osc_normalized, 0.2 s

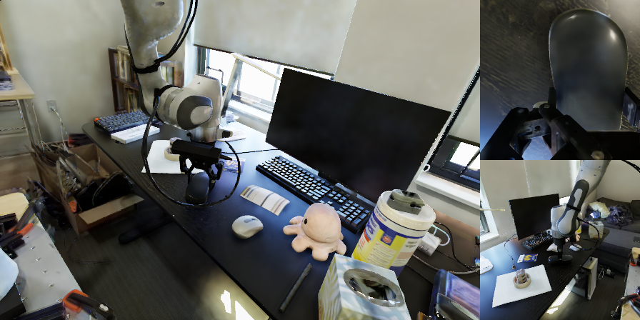R 536 41 37, 0 0 -100, -50 86 0, 67. Camera 68 -457 491, 71 53 -45, 65 -75 13

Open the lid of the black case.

[-0.005, 0.016, 0.027, -0.120, -0.068, -0.003, 0.39]
